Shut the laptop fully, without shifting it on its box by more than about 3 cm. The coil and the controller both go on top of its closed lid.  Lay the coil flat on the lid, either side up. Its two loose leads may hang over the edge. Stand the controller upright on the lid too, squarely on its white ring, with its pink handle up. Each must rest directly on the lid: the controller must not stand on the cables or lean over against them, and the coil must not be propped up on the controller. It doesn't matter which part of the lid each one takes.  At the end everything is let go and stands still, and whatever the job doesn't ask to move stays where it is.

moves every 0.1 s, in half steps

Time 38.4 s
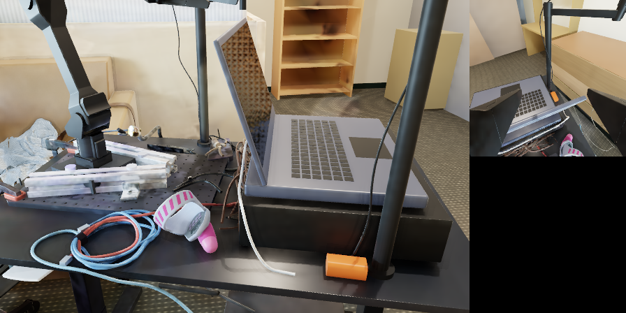C525 R497508414580542458453502412087

R491512518499492497500
R481524535499484497500
R467540562497472494500
R460550576495464493500
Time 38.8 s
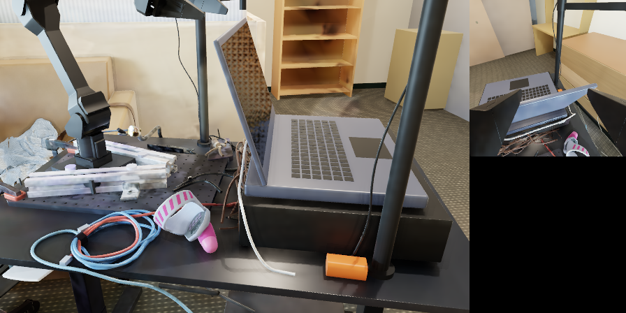C525 R492514423586540469466502406087

R475564573495464493500
R495568561495470493500
R519570542497476494500
R533568528497480494500
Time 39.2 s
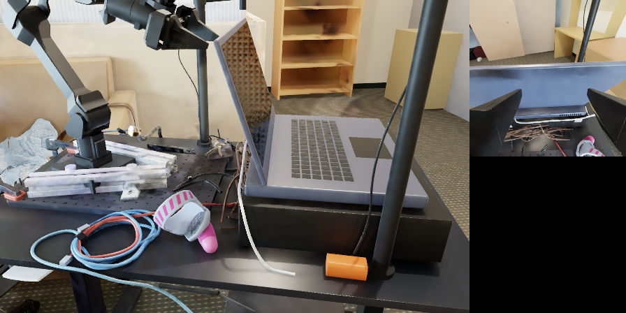C525 R492527434593535487485501401087

R545540513497488496500
R553514503
R560492498
R562486494501500503500
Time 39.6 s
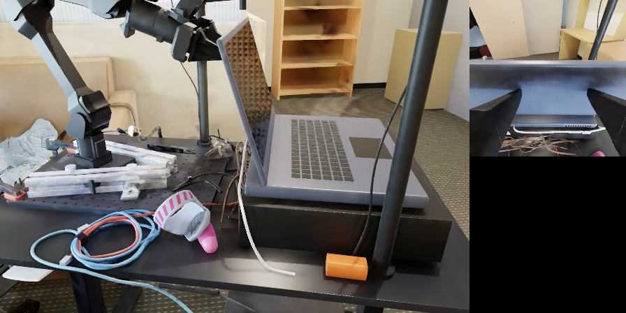C525 R502530435593534490489500401087

R577482491502500505500
R591480489501500507500
R599488489502500510500
R599494489502500513500
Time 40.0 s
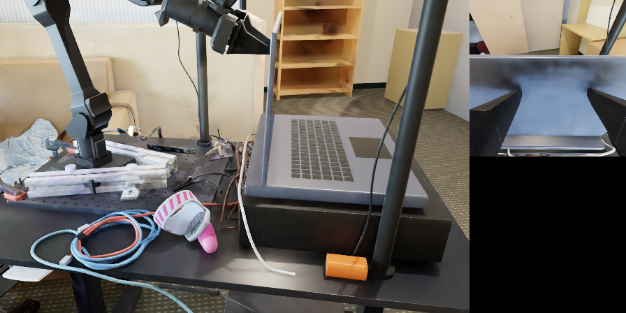C525 R520528433591540490490500401087

R599506489502500513500
R598514490502500513500
R594530489501500514500
R591538491501500514500
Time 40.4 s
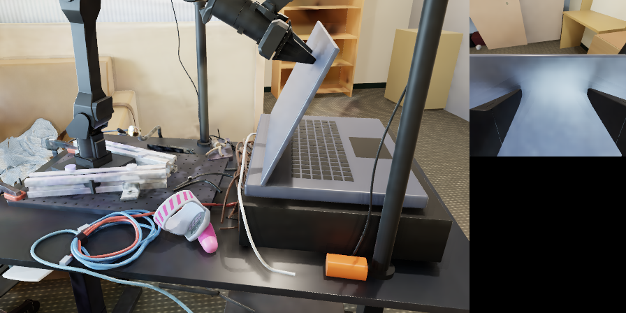C525 R539533431587549491490500401087

R584552490501500514500
R579560492502502517500
R572572493502500517500
R565580493502500517500
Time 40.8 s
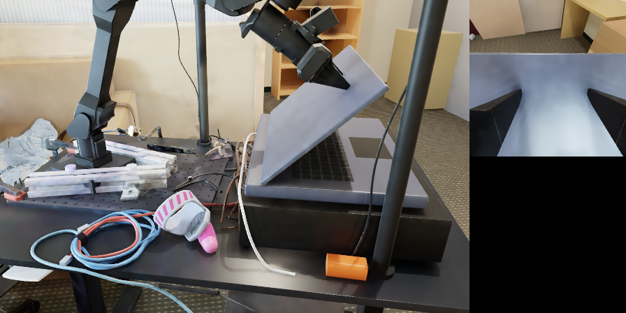C525 R555545429581558491490500401087

R554590492502500517500
R547594493501500519500
R533590497502500517500
R525584495502502517500
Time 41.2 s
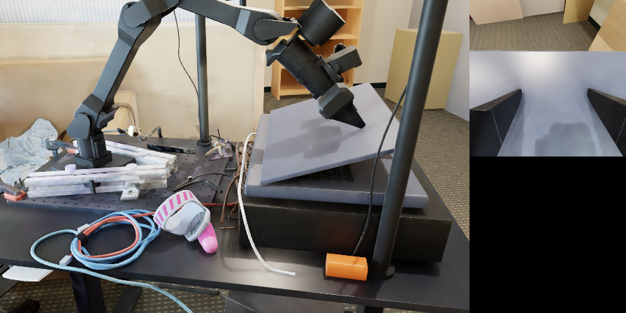C525 R563563429574567493490500400087

R515564497502502513500
R508546497502502510500
R503528499501500507500
R503518499
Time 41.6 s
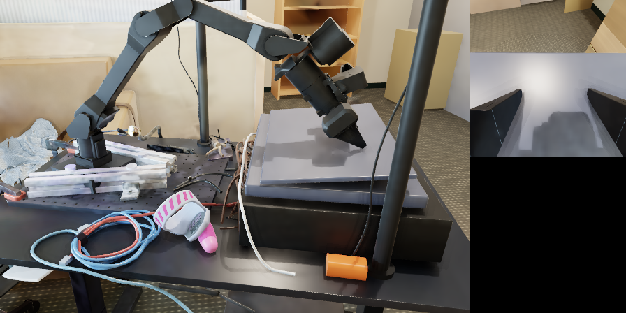C525 R564572429569572493490500401087

R501510498
R499504497
R498504499
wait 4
R501504498
R500508500
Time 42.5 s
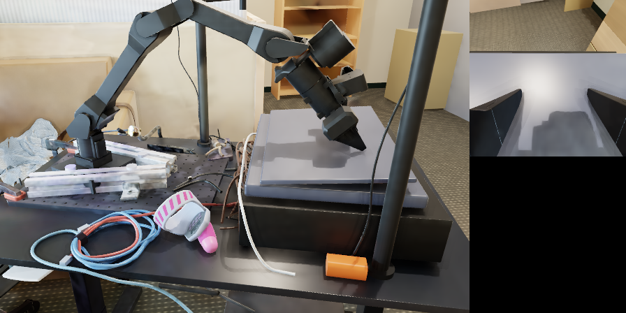C525 R564573429569572493490500401087

R500512500
R500512500
R500512500
R500512500
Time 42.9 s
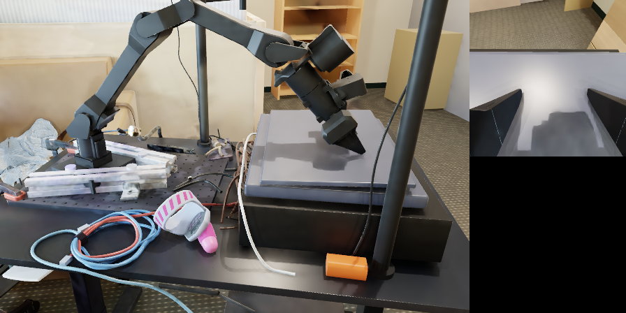C525 R564575429569572493490500401087

R500512500
R499512502
R500512500
R500512500
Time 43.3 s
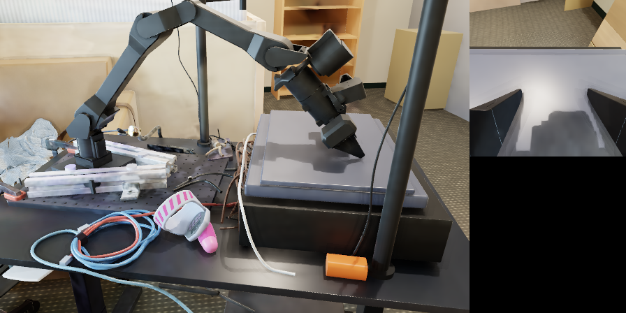C525 R564577429569572493490500401087

R498514499
R500514500
R500500500
R500500500500500500500
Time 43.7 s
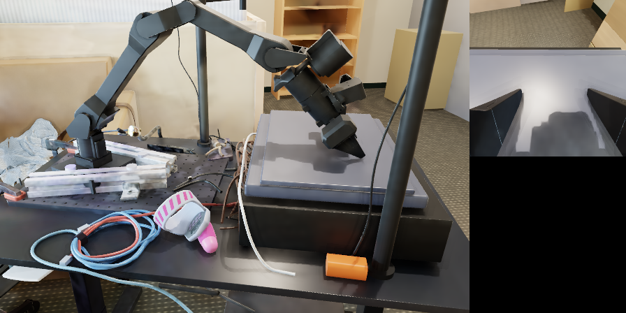C525 R564577429570572493490500401087

hold
hold
R500504500
hold
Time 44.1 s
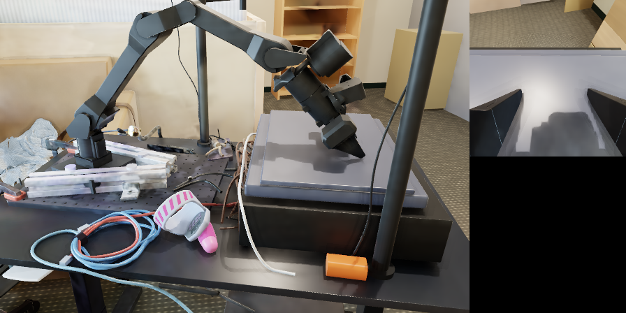C525 R564577429570571493490500401087

R486486497500500500464
R471466496500500500464
R447446490504504502478
R432424482507510504500
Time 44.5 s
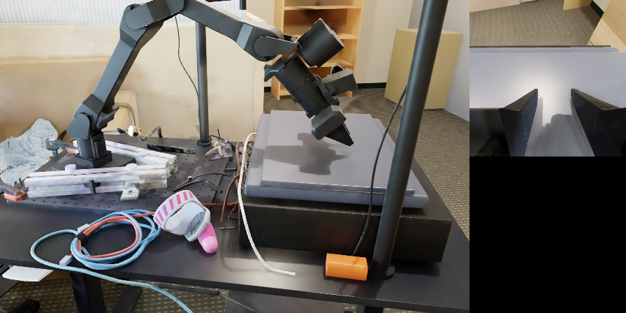C525 R557570427568573493488501401048

R426432477517524507507
R428448473524536510500
R440468473527540512500
R447478472525542513500
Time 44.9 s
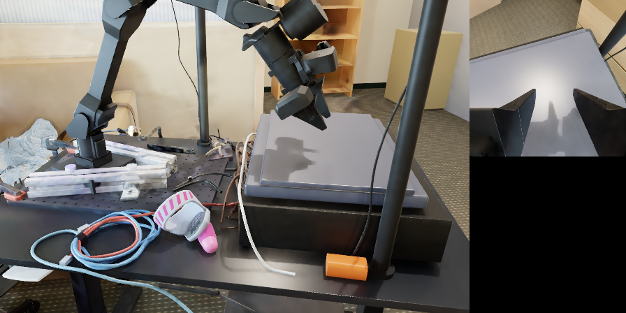C525 R544561422560580489464514408049

R452482475524542510500
R451484477523542512500
R454482476524544510500
R452482475521544511500
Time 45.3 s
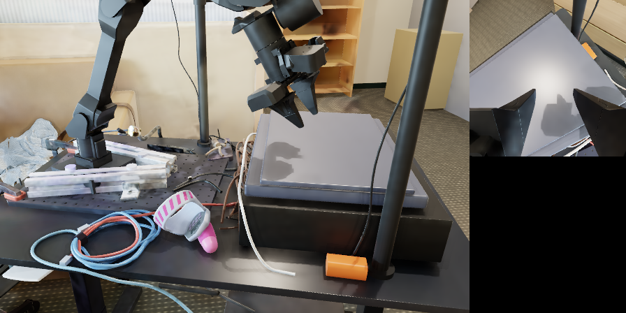C525 R534558417548587486437523426049

R452482475519544510500
R451480477519544510500
R452484475519546510500
R451488477518546509500
